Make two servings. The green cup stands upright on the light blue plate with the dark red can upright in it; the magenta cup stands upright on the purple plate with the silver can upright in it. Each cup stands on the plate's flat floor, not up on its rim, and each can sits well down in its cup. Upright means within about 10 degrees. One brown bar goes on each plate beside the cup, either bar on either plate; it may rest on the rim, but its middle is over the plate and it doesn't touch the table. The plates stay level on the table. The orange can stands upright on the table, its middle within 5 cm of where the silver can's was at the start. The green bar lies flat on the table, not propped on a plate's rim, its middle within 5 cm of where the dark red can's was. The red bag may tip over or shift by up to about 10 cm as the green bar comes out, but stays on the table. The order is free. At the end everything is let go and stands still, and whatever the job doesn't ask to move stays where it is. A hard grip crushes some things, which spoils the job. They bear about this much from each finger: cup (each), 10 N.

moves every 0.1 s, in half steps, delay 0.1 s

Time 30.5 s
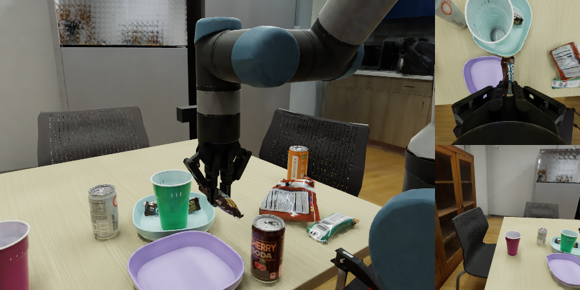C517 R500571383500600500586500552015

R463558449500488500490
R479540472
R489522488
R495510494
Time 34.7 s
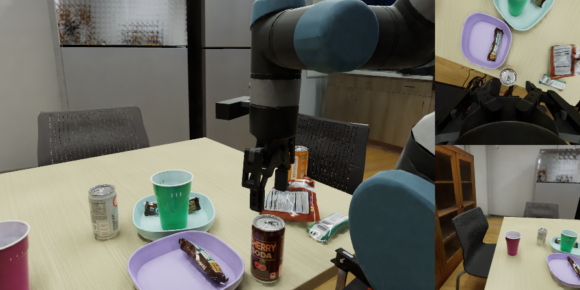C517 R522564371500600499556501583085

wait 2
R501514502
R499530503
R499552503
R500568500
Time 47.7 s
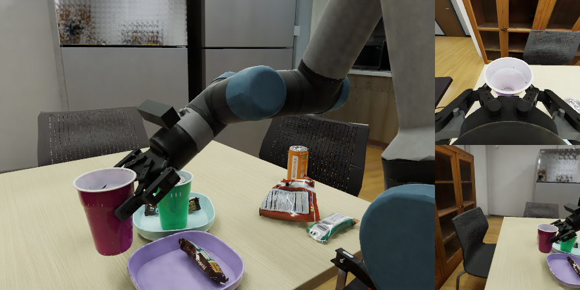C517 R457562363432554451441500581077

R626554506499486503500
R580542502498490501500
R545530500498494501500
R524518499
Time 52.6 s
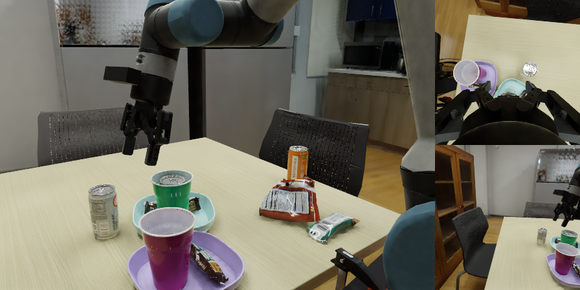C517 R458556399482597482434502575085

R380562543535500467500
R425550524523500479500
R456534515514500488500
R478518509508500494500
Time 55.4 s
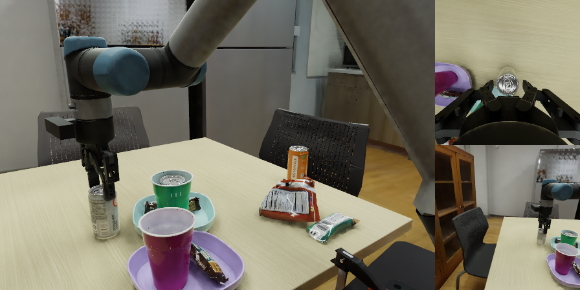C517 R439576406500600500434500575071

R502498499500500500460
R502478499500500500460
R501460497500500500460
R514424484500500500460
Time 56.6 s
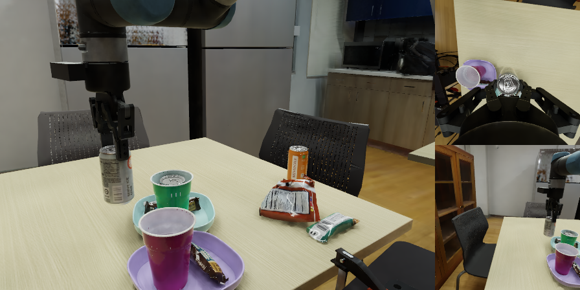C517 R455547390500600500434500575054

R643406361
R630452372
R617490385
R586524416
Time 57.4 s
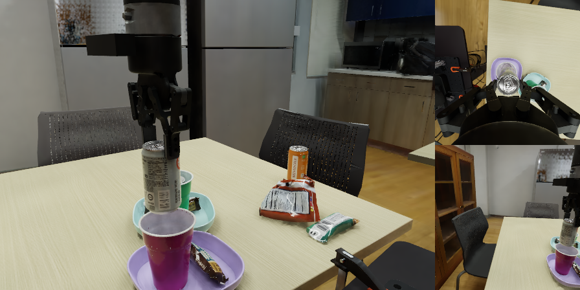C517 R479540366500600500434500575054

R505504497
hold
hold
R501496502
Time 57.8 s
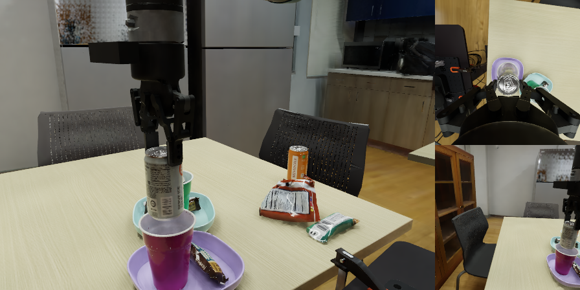C517 R480542365500600500434500575054

hold
hold
hold
hold
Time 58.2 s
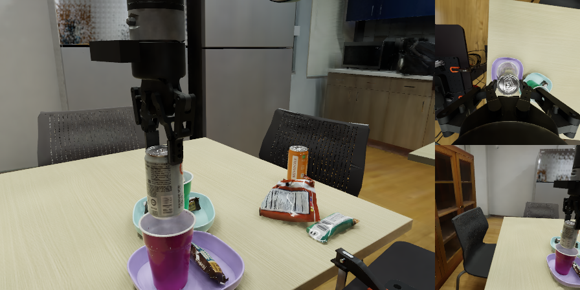C517 R480542365500600500434500575054

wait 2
R499518498
R499534498
R501566497
R501592497
R501600497
R501600497
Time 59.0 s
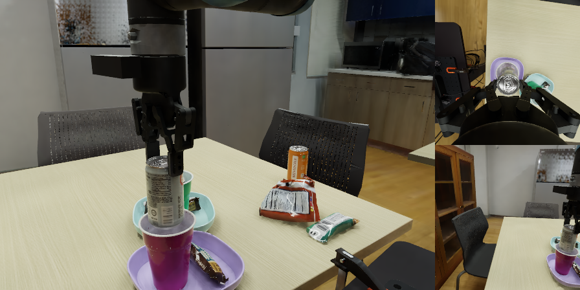C517 R480548365500600500434499575054

R501590497
R501582497
R501572497
R501566497
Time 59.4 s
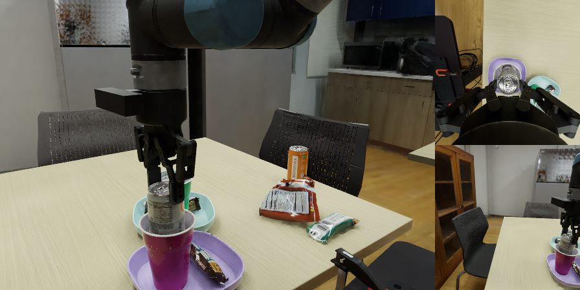C517 R480557365500600500434499575054

R503550496
R503534496
R503522496499500498518
R501514497499500498518
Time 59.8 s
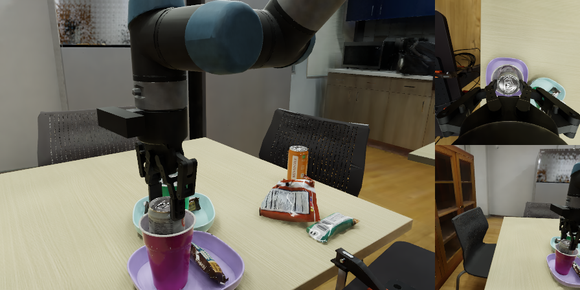C517 R480564365500600500434499575054

R501510497499500498518
R501508497500500500518
R501506497500500500514
R501504497
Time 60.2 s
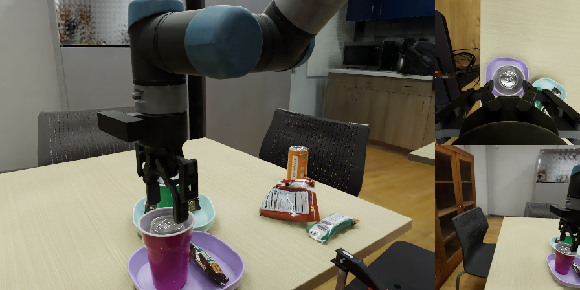C517 R480565365500600500434500575072

hold
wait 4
R500480500
R500460500
R526440516
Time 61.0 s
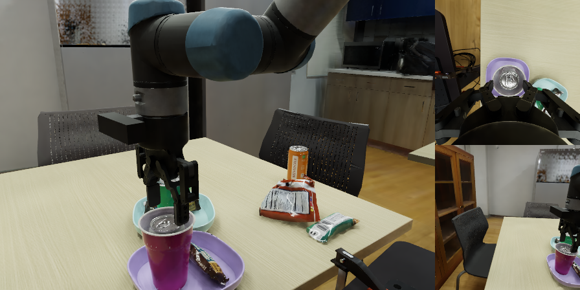C517 R480566365500600500434500575072

R552424532
R598422556
R635426577
R666440593
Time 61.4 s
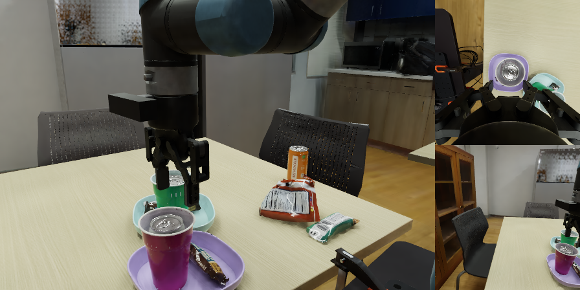C517 R486558368500600500434500575072

R686452601
R696464605
R702474607500502500500
R704484607
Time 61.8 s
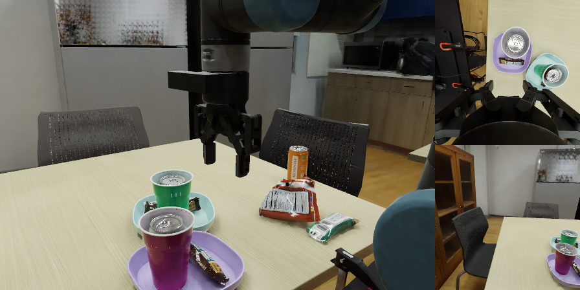C517 R507552380500600500434500575072

R707490608
R707498608
R709502607
R709512607500502500500
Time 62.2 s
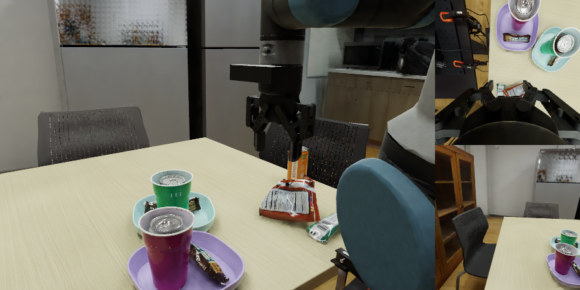C517 R528550392500600500435500576072

R709518607
R698532604
R690544601
R651564581
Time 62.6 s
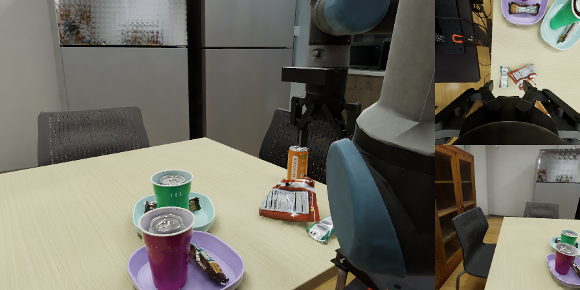C517 R552552404500600500435500576072

R611582560
R572608540
R541628524
R522622512
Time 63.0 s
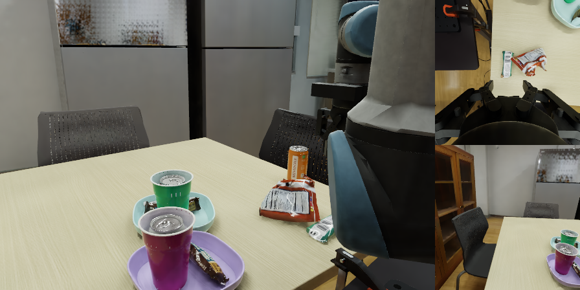C517 R570562414500600500435500576072

R512610505
R505578502
R504550500
R502526499
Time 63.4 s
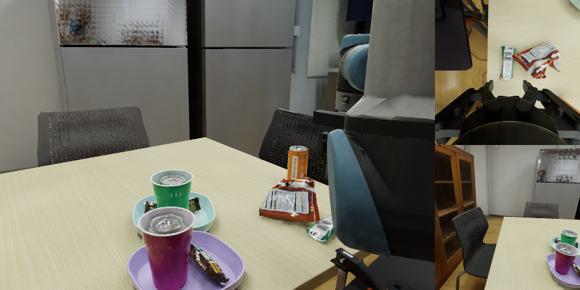C517 R572576415500600500435500576072

R502512499
R503506501
hold
hold
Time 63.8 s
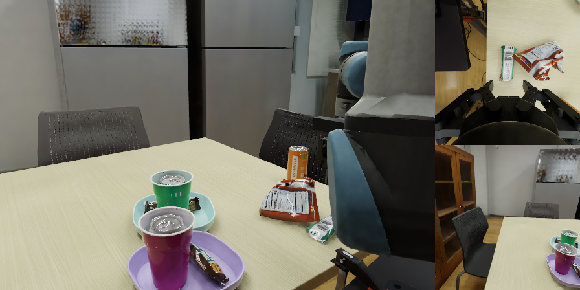C517 R572578415500600500435500576072

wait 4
R501522497
R502544495
R502578495500498500500
R502604495500496500500
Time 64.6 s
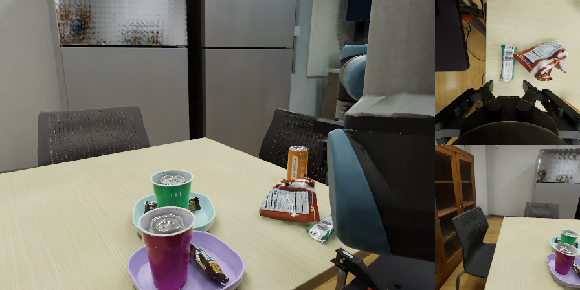C517 R572579415500600500436500576072

R502608495
R500602496
R500576496
R501550497
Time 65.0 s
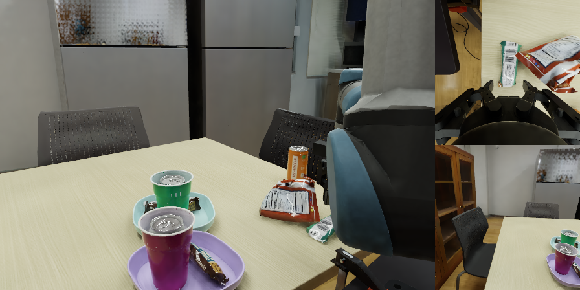C517 R573591415500600500435500576072

R499528498500500500460
R499512498500500500460
R499504498500500500460
hold
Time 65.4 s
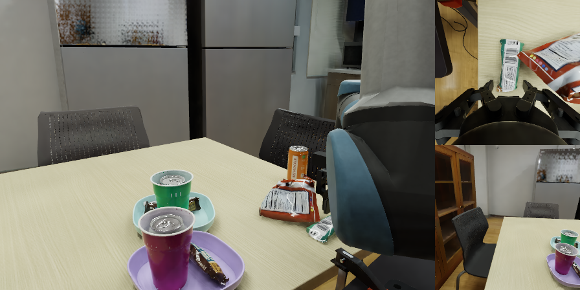C517 R573597414500600500434500575072

R499498498498500501460
R499496498498500501460
R503492483498500501460
R506488468500500500460
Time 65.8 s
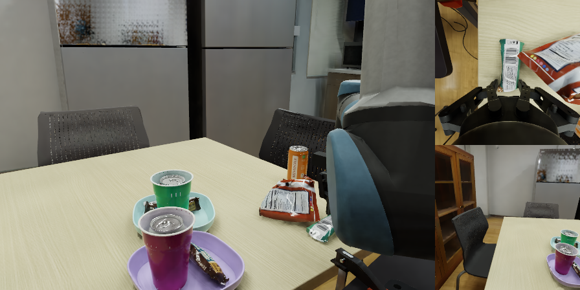C517 R573597414500600500434500575049

R506470454
R502454443500498500490
R483418435500494500490
R460390426500490500490
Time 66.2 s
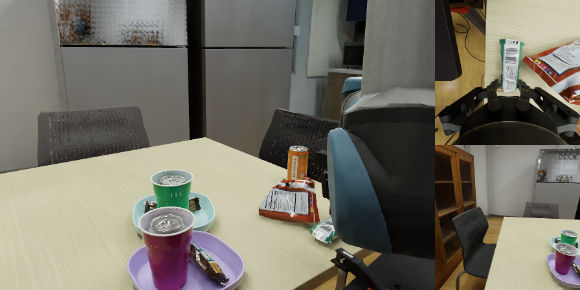C517 R573594409500600500434500575049

R434362422500486500490
R409344418500482500490
R386338416502480499490
R370338416502478499490
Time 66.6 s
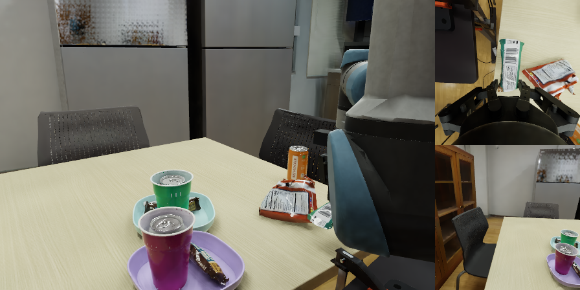C517 R568582402500600500431500572050

R357354416502478499490
R347368418500478500490
R354420428500480500490
R365466436500482500490
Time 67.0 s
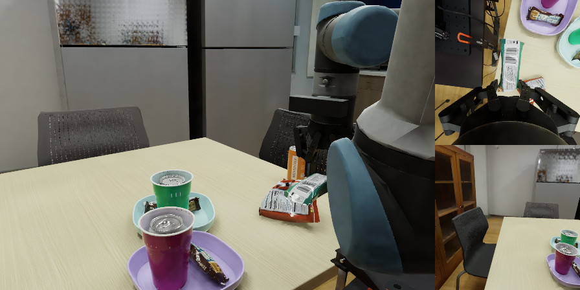C517 R550562391500600500424500565050

R395540452502482499490
R423600467502484499490
R452638480502486499490
R474660488500488500490
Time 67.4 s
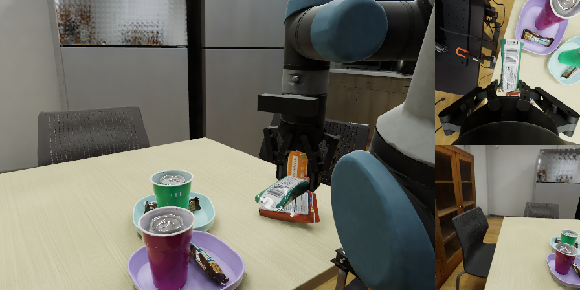C517 R537562385500600500420500560049

R487644493500492500490
R495622494
R497582495
R498550496
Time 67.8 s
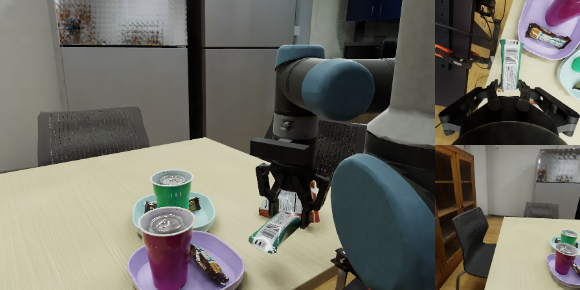C517 R534580384500600500418500557049

R497526499
R497512499
R497506499
hold
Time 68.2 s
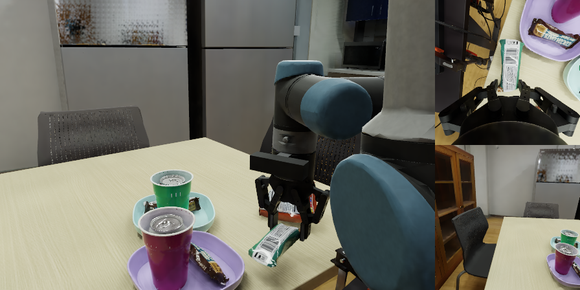C517 R534586383500600500417500556049

hold
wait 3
R501512502
R501526502
R501542502
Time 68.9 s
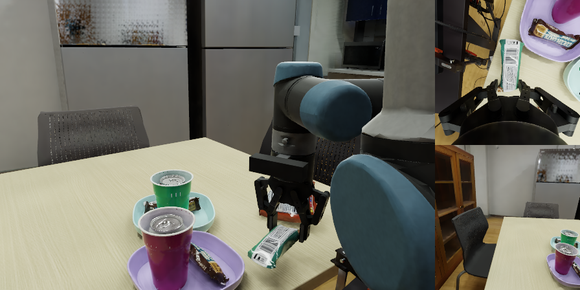C517 R534587383500600500417500556049

R500554500
R500554500
R502552499
R502540499500500500516
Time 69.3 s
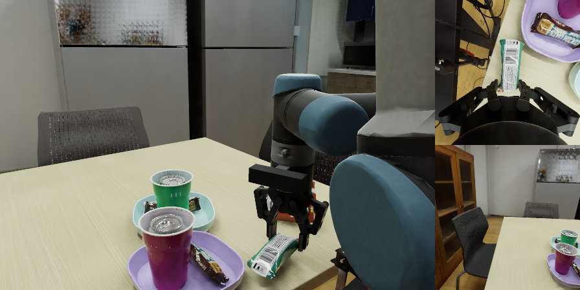C517 R534592383500600500417500556049

R502528499500500500516
R500516500500500500516
R500510500500500500516
R500506500500500500513
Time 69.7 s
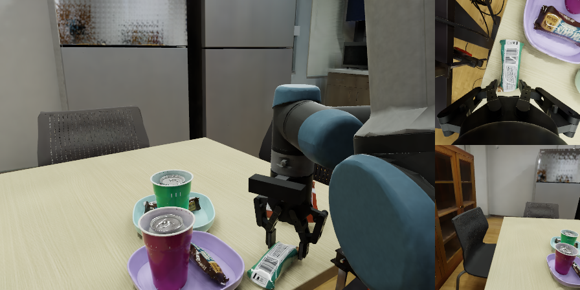C517 R534596383500600500417500556052

R500504500
R500502500
hold
hold
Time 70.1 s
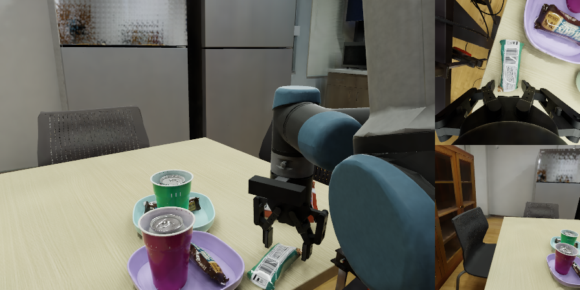C517 R534596383500600500417500556065

hold
R500478500
R500458500
R507420519500500500520
R512388541500500500520
R524372584500500500520
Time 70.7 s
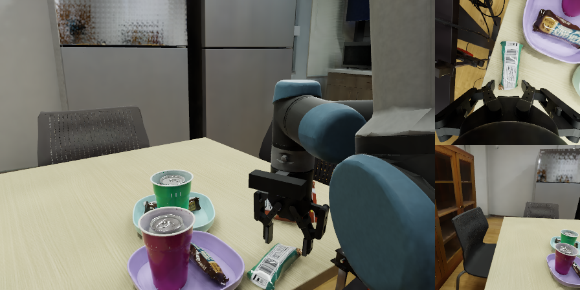C517 R534592384500600499417500556065

R535362623500500500519
R546370658502500499507
R553380681
R560394698
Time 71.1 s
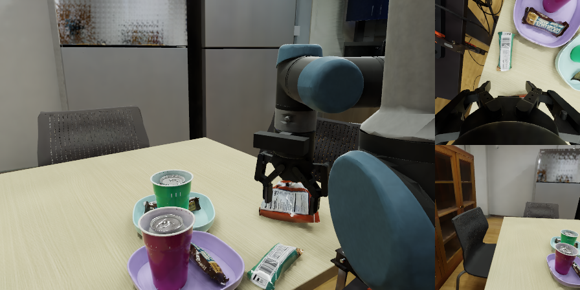C517 R537578396500600499417500556085

R563406708
R565420714
R567430717
R569442721
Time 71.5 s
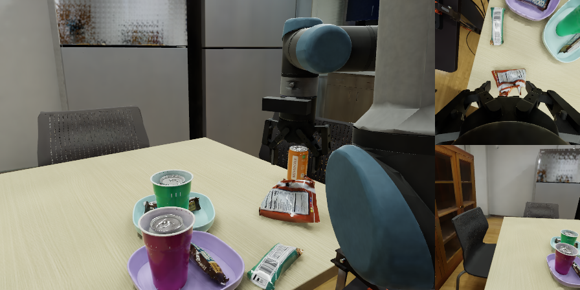C517 R544566420500600500417500556085

R568450723
R569462725
R569472725
R565490714
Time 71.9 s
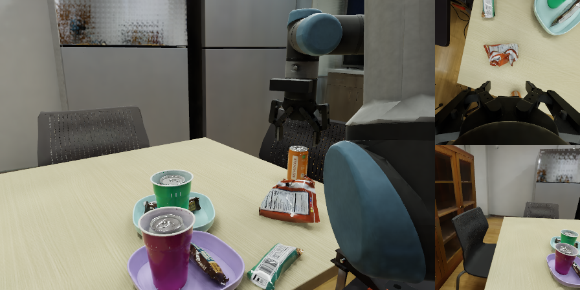C517 R551561444500600500417500556085

R562506699
R549524655
R538538615
R525532572
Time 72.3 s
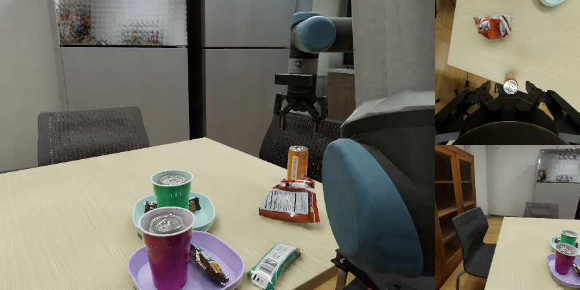C517 R558560470500600500417500556085

R517524543
R510514524
R506506512
R504502507
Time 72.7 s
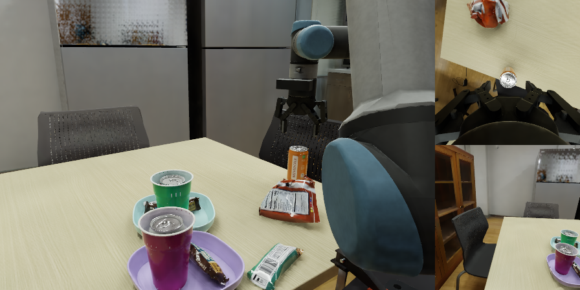C517 R560564477500600500417500556085

R504498504
R504498504
R504498503
hold
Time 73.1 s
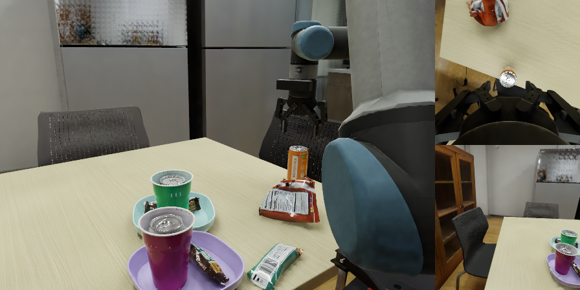C517 R561564477500600500417500556085

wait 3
R500518500
R501538502
R501566502
R501588502
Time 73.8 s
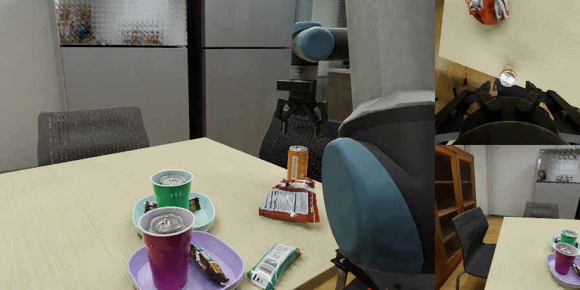C517 R561566478500600500417500556085

R500592500
R499590498
R498568496
R500548496
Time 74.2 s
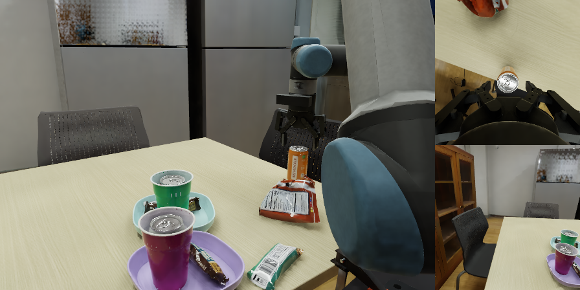C517 R561575479500600501417500556085

R500530496
R500518496
R500510496498500501460
R500506496498500501460
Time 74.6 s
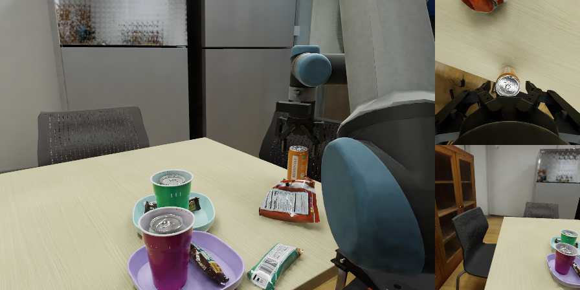C517 R561579479500600501417500556085

R498502496498500501460
R498500496
R498498496498500501460
R498496496500500500460
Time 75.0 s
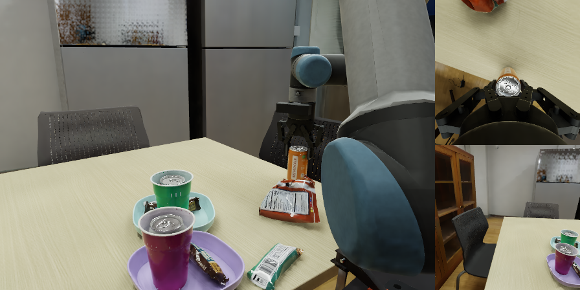C517 R561580478500600500417500556056

R498470496500500500460
R498450496500500500460
R466420495500500500460
R435394495
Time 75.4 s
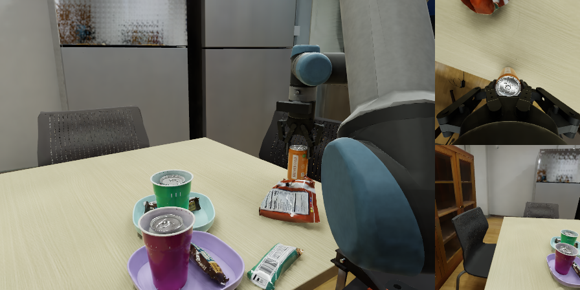C517 R561578478500600500417500556054

R384386487
R344386480
R311398468
R292408457
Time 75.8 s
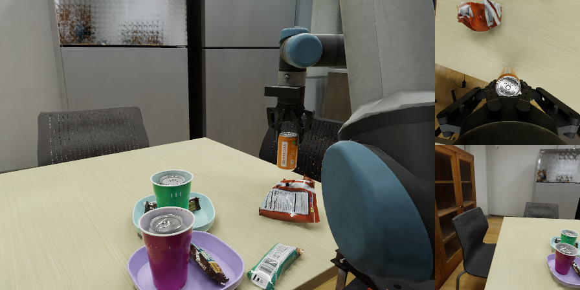C517 R550567476500600499417501556054

R282422442
R278432433
R278442419
R281450411
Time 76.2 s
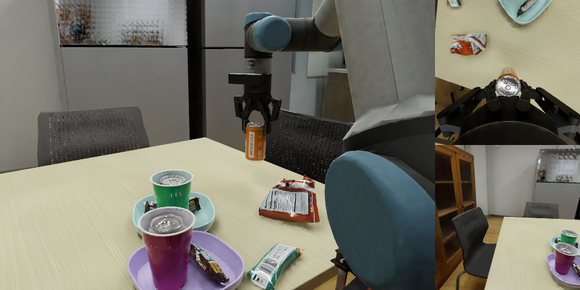C517 R528560471500600499417501556054

R284458401
R287464393
R290470382
R295476373
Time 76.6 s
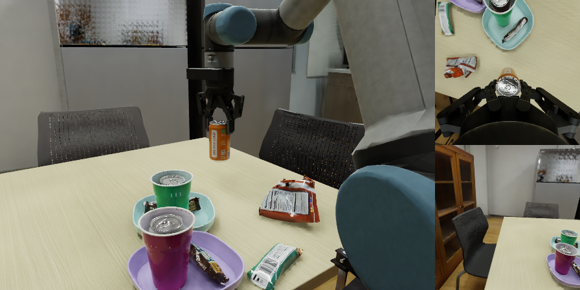C517 R502556460500600499417501556054

R301482363
R304488357
R313496348
R319504341
